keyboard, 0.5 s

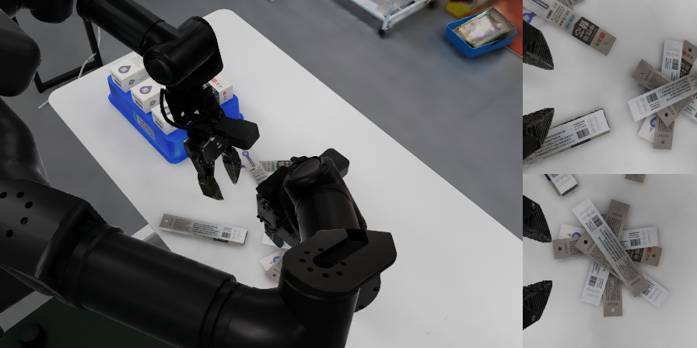R 60 951 520, 7 100 7, 69 0 -72, 46. L -69 997 701, 24 96 -15, -53 -1 -85, 46. Camera 1064, 0 80 60, 100 -1 0

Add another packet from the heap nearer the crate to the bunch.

L> d36 r14 w97 i2 e23 j2
